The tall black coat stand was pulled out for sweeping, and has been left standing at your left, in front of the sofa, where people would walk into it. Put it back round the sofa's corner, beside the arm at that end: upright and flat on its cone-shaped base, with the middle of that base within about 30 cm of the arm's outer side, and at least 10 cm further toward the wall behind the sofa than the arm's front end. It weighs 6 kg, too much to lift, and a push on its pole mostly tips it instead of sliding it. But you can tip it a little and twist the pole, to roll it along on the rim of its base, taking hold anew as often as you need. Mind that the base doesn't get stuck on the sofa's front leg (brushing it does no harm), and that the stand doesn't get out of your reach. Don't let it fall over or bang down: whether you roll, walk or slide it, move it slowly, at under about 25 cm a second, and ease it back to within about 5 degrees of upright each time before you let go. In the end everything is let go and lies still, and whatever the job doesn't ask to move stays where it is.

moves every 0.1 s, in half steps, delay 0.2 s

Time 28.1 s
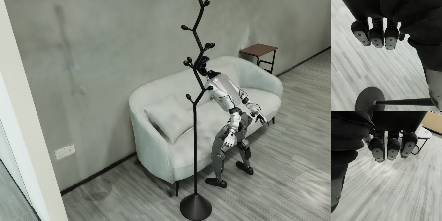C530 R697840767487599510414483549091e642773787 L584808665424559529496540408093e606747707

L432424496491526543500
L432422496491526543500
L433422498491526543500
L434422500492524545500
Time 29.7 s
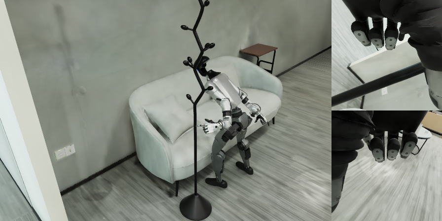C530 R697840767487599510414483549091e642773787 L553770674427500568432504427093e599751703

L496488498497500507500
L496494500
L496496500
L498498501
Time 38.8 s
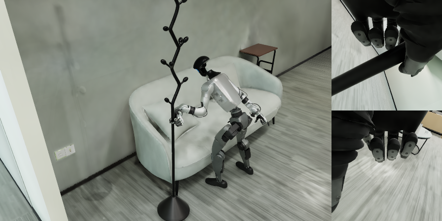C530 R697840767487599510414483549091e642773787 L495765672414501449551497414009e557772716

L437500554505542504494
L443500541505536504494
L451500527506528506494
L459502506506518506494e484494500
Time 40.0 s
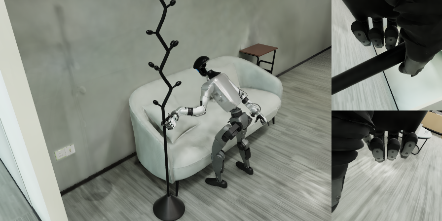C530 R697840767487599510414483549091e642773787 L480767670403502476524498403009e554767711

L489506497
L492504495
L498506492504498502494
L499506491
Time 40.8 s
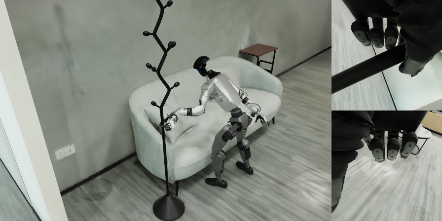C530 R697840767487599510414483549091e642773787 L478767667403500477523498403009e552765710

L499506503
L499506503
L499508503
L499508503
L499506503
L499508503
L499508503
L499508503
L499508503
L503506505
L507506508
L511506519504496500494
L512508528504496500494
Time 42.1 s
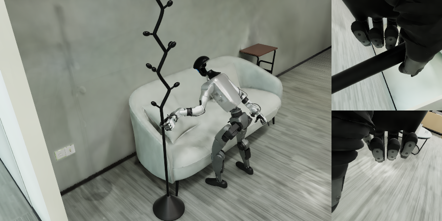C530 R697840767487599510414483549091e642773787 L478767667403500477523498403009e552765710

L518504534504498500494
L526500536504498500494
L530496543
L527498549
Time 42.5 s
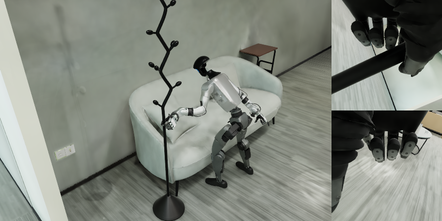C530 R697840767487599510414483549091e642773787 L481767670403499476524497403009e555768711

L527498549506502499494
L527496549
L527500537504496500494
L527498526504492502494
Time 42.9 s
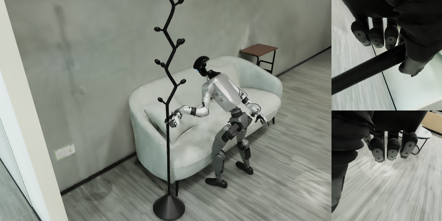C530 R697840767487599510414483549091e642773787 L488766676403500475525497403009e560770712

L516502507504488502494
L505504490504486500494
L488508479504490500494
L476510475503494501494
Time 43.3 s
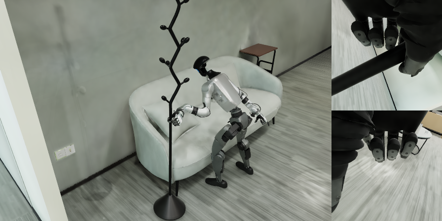C530 R697840767487599510414483549091e642773787 L492765677405500470530498405009e562772714

L467510476
L469512479
L476512487
L479510492
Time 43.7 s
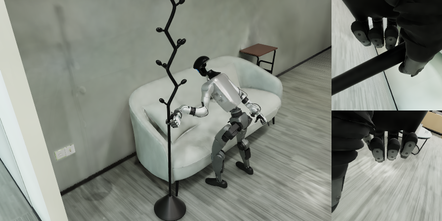C530 R697840767487599510414483549091e642773787 L488766671406501466534498406009e558770713

L482510497
L483510499
L484510500
L484510500
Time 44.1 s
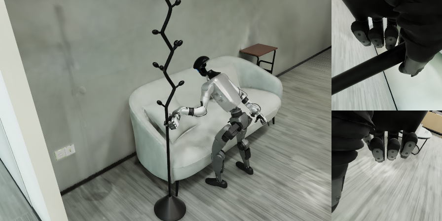C530 R697840767487599510414483549091e642773787 L486767667406501466534498406009e555768712

L486508504
L486508504504504502494
L488508503
L492506502
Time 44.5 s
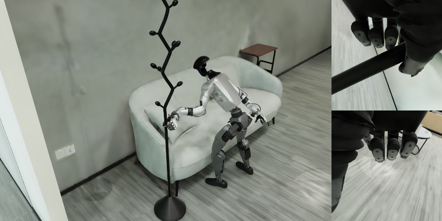C530 R697840767487599510414483549091e642773787 L483767666406501467533498406009e553767712

L497506502
L498504504
L498504504
L498504504
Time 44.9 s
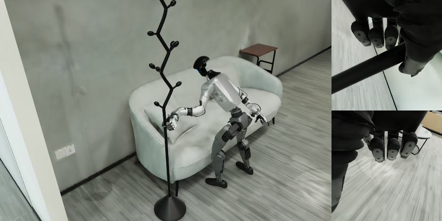C530 R697840767487599510414483549091e642773787 L482767666405501468532498405009e553767712

L498504504
L498504504
L498504504
L498504504
L498504504
L498504504
L498504504
L498504504
L501504506504500502532
L504504507504500502532
L503500510501518502522
L493490516499536503505
L489486521500548504500
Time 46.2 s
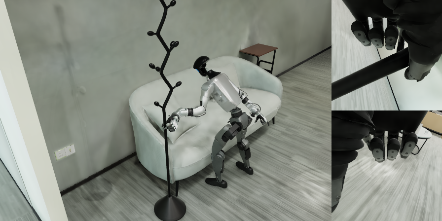C530 R697840767487599510414483549091e642773787 L484770665405503468532500405032e555767711

L489488521501546506500
L489488521501548506500
L489488521502550508500
L491486520502550508500
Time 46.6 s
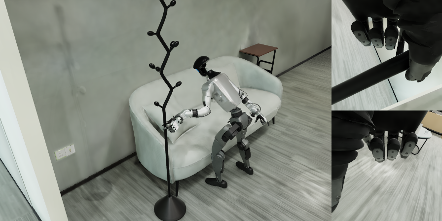C530 R697840767487599510414483549091e642773787 L485770668400504496504500400034e563766706

L492490519502548508500
L495490515501546506500
L494486513501546506500
L496484512501548506500
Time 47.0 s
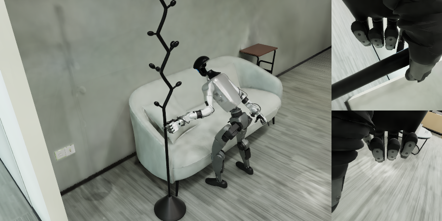C530 R697840767487599510414483549091e642773787 L485770670402503521479501402034e568763702

L497486511501548506500
L500488507501538506500
L500488504501528506500
L496488505501516506463
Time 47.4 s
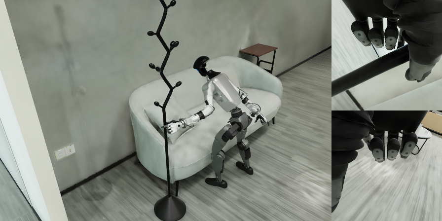C530 R697840767487599510414483549091e642773787 L486770672412502548452502412034e567760700

L495488503501506506463
L496490505500502504488
L498492501500500504489
L498492501500500504489
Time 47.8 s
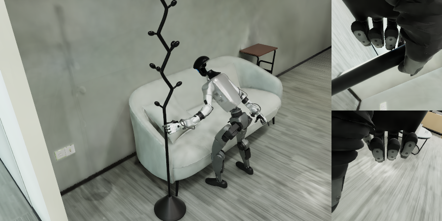C530 R697840767487599510414483549091e642773787 L486769673417501556444502417014e565759700

L500490500
L500496516500506504490
L502502531500512504490
L512496544499510505490
L520494553499510503490
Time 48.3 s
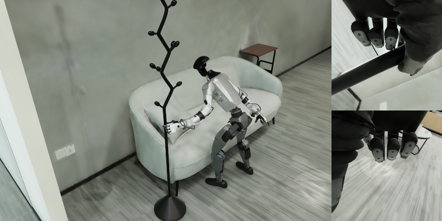C530 R697840767487599510414483549091e642773787 L486769673417501556444501417014e566759700

L523496558503510501490
L520492560503510501490
L521490558505508501490
L522490559505508501490
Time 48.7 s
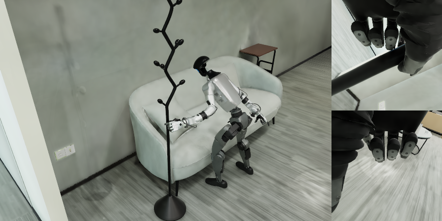C530 R697840767487599510414483549091e642773787 L491768678417501556444498417014e573760700

L511492557505512501490
L501494560505520501490
L486498546507524503490
L476498538507528503490
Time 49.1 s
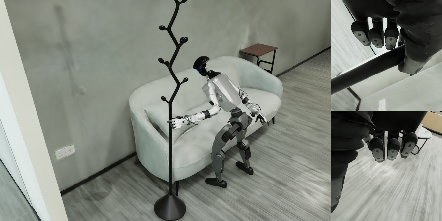C530 R697840767487599510414483549091e642773787 L495767684417502556444498417014e580760700

L469502514508522502490
L468502498507514503490
L469506484507508503490
L470506481505506504490
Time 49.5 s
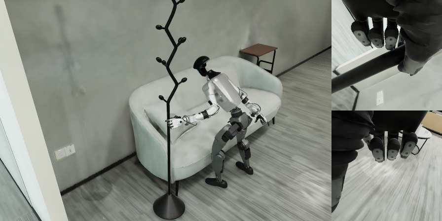C530 R697840767487599510414483549091e642773787 L492767686423502564436499423014e576760700

L481506492504506502490
L484504496502508503490
L482504497502508503490
L480504493502508503490
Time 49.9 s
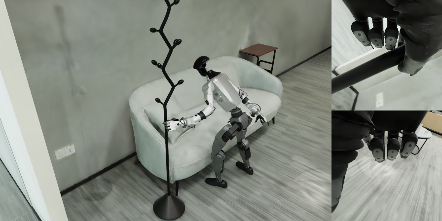C530 R697840767487599510414483549091e642773787 L487768680423500564436500423014e568760700

L490506499501506502490
L494500501501504502490
L496502500501500502490
L492502495
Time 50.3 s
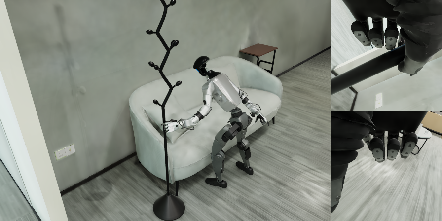C530 R697840767487599510414483549091e642773787 L485769678424499564436501424014e562759700

L493500492501498502490
L495498491499496503490
L497500495
L497500495
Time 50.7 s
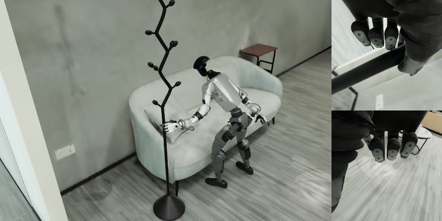C530 R697840767487599510414483549091e642773787 L484769676423499563437501423014e560758701

L498500497
hold
hold
hold
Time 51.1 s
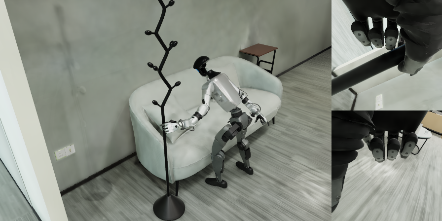C530 R697840767487599510414483549091e642773787 L484769676423499564436500423014e559758701

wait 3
L501500513502504499490
L504500530502508499490
L514494543500510500490
L524494551502512499490
L527494561503514501490
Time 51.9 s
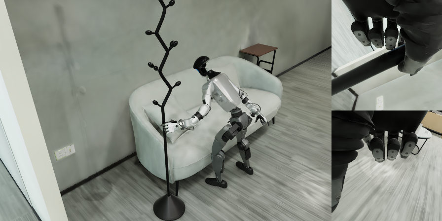C530 R697840767487599510414483549091e642773787 L485769676421500562438500421014e562759700

L525492562503512501490
L525488562504512502490
L527490561504512500490
L525490550505508501490
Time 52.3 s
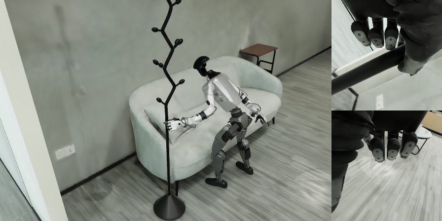C530 R697840767487599510414483549091e642773787 L490768682422501562438498422014e572760700

L524492539505502501490
L514494515505498501490
L503496498505496501490
L487502489505500501490
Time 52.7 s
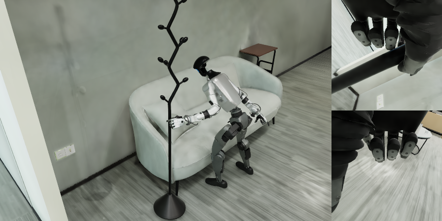C530 R697840767487599510414483549091e642773787 L495767686420501560440498420014e579761700

L475504485505504501490
L470506481505508501490
L471506483504508502490
L484504493502508503490
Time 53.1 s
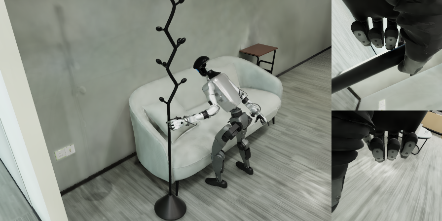C530 R697840767487599510414483549091e642773787 L491768680417501556444500417014e576761700

L483502499502510503490
L482502501501510502490
L481502500501510502490
L487504505499510503490
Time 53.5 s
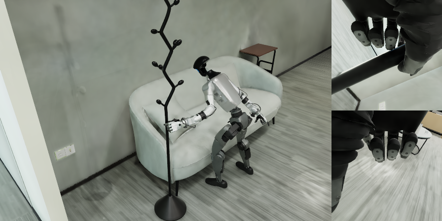C530 R697840767487599510414483549091e642773787 L488769676417500555445501417014e570760700

L490500506499508503490
L492500507499506503490
L493500504
L493498500501502502490
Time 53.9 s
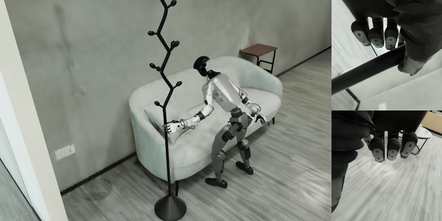C530 R697840767487599510414483549091e642773787 L486769674416500555445501416014e565760700

L492500495
L493498497
L495500499
hold
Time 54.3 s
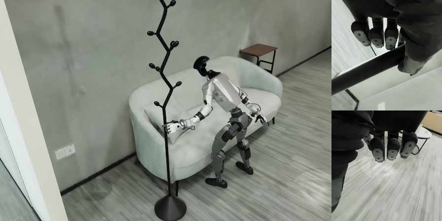C530 R697840767487599510414483549091e642773787 L486769673417499556444500417014e564760700

L497500502
L497500502
L495500503
L495500503
L497500502
L497500502
L497500502
L497500502
L495500503
L497500502
L498500501502500499527
L497500499502500499527
L498492501500500500519
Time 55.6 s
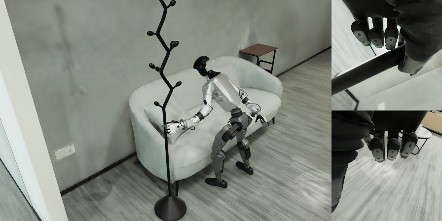C530 R697840767487599510414483549091e642773787 L486769673417499556444500417015e563759700

L497482507
L496480509
L495486508
L497488507
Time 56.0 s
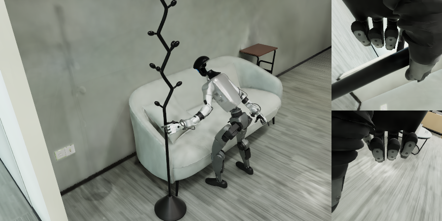C530 R697840767487599510414483549091e642773787 L486770672416501554446501416034e564759700

L497490507
L497490507500504504464
L497490507500504504464
L497492502501500502490
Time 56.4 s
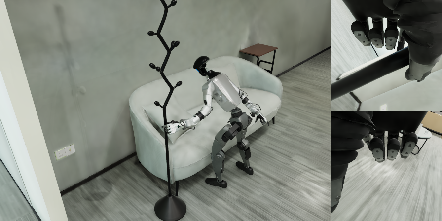C530 R697840767487599510414483549091e642773787 L486769673416501555445501416023e564759700

L499492498501498502492
L499492498501498502492
L498492497502498503492
L501498513502504503492
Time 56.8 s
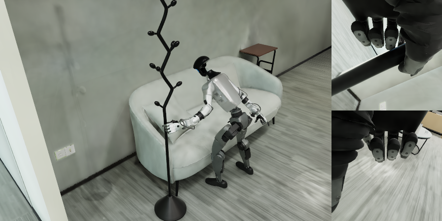C530 R697840767487599510414483549091e642773787 L486769674417501556444501417011e564759700

L503504528502510503492
L513498541500510504492
L520496553501512502492
L525498562503510501492
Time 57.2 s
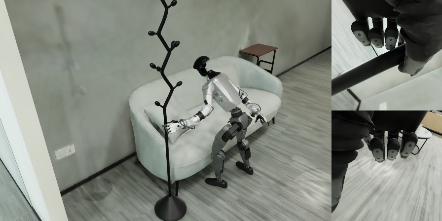C530 R697840767487599510414483549091e642773787 L486769674417501555445501417011e566760700

L522494564503512501492
L522492564503512501492
L522494564504512500492
L514494566504518500492
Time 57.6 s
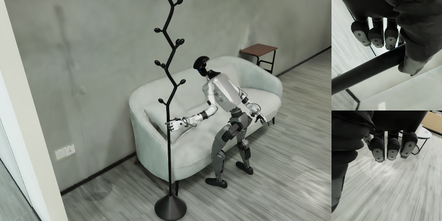C530 R697840767487599510414483549091e642773787 L492767680416501554446498416011e575761700

L503496568505526501492
L487498557505530501492
L478500546505532501492
L472504524505528501492
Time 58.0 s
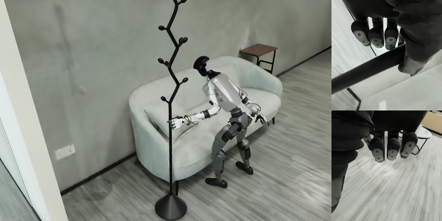C530 R697840767487599510414483549091e642773787 L494767684417502555445498417011e579761700

L473506505505520501492
L470506497505516504492
L470508492502514503492
L483508503502512503492
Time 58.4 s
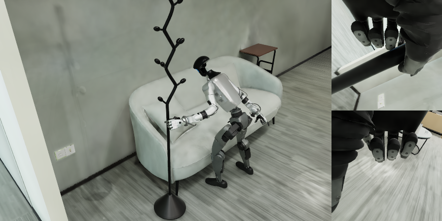C530 R697840767487599510414483549091e642773787 L490768683421502561439500421011e573760700

L485504509500514504492
L485506509499514503492
L483508506501514502492
L489508513499514503492
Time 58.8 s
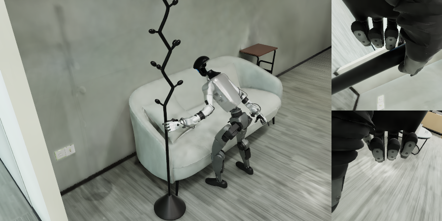C530 R697840767487599510414483549091e642773787 L486768678421501561439501421011e567759700

L493504516499512503492
L496504512498508501492
L492504507500504500492
L491504501499502498492
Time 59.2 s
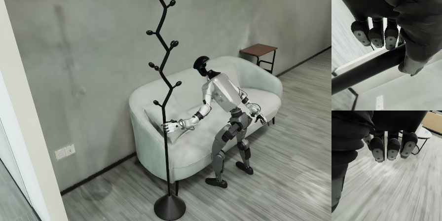C530 R697840767487599510414483549091e642773787 L485769676422499563437500422011e561759700

L491504496499500498492
L492504498
L494504501
L495504503
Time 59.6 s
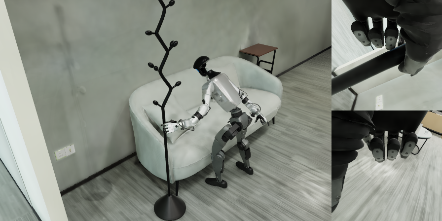C530 R697840767487599510414483549091e642773787 L484769676422499563437500422011e559758701

L495506503
L496506505
L496506505
L494504506
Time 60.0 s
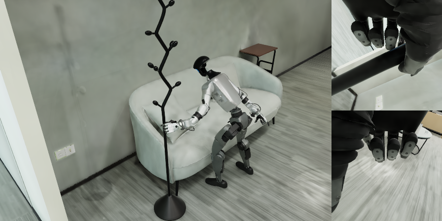C530 R697840767487599510414483549091e642773787 L484769675422499563437500422011e558758701

L494504506
L494504506
L494504506
L494504506
L494504506
L494504506
L496504505
L504504519499506498492
L512504532501510497492
L520500544500510500492
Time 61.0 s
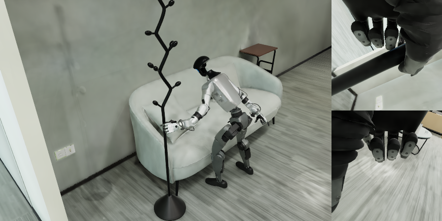C530 R697840767487599510414483549091e642773787 L484769675422499563437500422011e559758701

L523496549502510499492
L525492562502514499492
L526496563503514498492
L526494563503514498492
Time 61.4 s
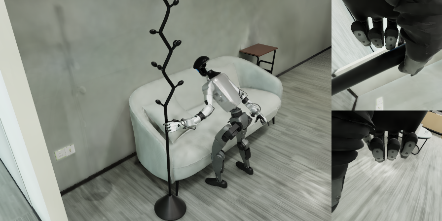C530 R697840767487599510414483549091e642773787 L488768678421500561439499421011e568760700

L527496561503512498492
L525494553504510500492
L524498544504506500492
L518496526505498501492
